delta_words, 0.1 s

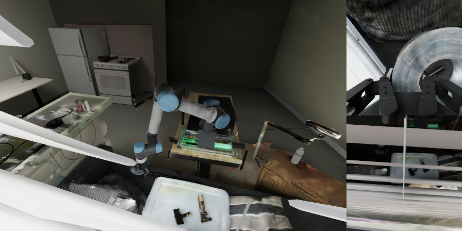R -228 1068 862, 2 100 6, -66 -3 75, 40. Camera 990, 0 53 85, 100 0 0

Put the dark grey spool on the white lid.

R right 100 up 4 near 75 ccw 7 close 40
